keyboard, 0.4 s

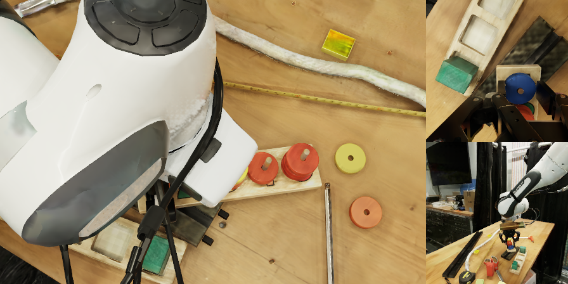R -63 629 128, -8 99 -10, -14 9 99, 35. Camera 677, 0 96 27, 100 0 0

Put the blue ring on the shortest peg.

> d1 f1 z18
